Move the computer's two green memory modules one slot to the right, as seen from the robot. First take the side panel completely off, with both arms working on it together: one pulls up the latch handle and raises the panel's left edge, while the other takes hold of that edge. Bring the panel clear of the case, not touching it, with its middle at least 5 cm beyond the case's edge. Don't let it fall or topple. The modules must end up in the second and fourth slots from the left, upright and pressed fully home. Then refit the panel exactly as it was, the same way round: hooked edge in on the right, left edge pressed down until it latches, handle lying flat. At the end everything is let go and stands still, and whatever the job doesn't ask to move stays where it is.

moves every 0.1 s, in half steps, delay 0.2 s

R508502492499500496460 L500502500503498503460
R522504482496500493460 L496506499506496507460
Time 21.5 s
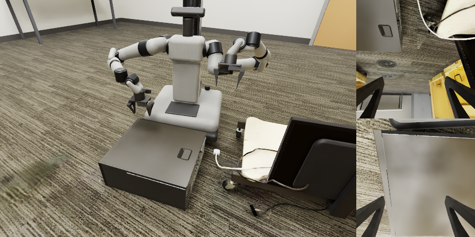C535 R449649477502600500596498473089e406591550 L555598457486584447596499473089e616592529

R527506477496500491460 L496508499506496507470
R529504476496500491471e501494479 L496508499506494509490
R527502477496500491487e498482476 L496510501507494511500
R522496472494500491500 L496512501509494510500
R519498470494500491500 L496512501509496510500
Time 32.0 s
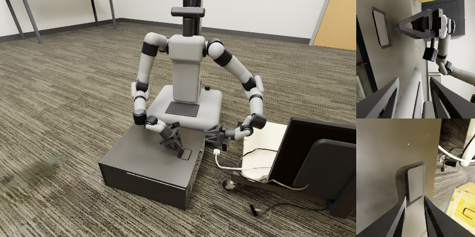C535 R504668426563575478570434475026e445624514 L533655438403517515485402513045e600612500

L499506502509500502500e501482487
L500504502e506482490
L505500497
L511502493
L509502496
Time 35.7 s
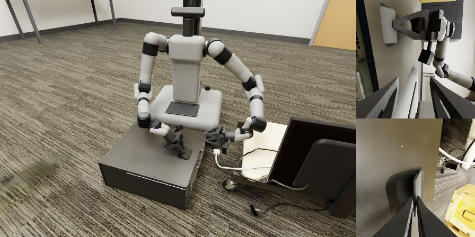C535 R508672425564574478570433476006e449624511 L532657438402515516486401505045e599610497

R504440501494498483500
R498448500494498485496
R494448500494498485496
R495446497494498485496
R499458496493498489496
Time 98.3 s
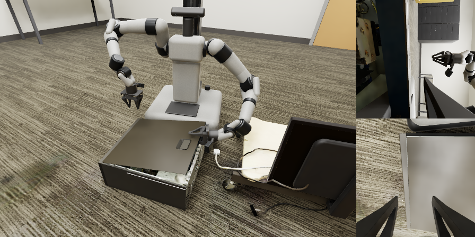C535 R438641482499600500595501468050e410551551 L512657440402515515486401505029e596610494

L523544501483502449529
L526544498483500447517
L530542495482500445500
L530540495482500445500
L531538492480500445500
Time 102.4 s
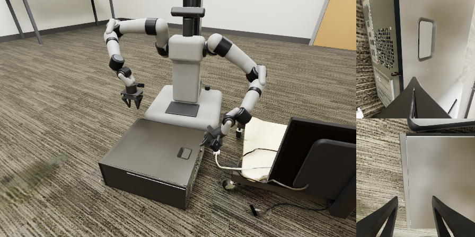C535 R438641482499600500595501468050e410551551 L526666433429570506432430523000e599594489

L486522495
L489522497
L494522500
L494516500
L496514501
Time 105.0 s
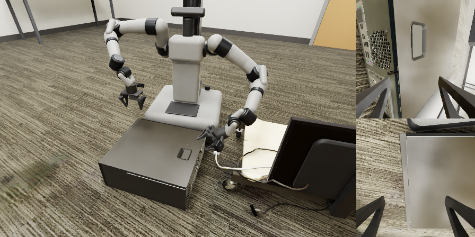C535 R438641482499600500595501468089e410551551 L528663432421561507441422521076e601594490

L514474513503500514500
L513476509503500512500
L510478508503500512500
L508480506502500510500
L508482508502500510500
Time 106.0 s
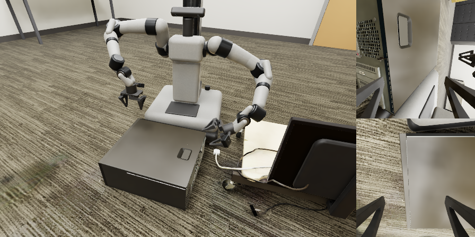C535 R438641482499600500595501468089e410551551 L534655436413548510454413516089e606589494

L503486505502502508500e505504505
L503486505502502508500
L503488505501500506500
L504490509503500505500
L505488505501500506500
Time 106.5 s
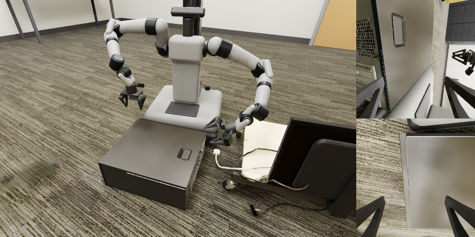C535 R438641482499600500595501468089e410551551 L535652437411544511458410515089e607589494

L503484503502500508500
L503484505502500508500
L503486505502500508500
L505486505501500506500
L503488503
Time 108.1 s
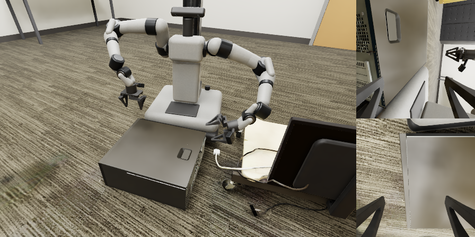C535 R438641481499600500595501468089e410551551 L536649438408538511463408513089e608587496

hold
hold
hold
hold
hold
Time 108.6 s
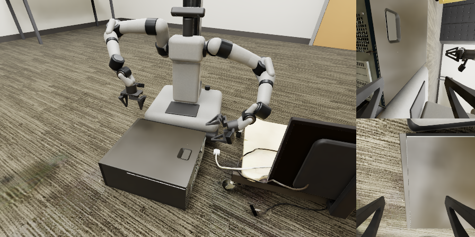C535 R438641481499600500595501468089e410551551 L536649438408538511463408513089e608587496

hold
hold
hold
hold
hold
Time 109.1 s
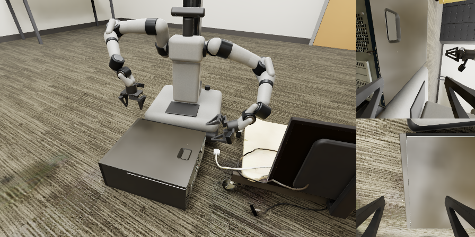C535 R438641481499600500595501468089e410551551 L536649438408538512463408513089e608587496

done
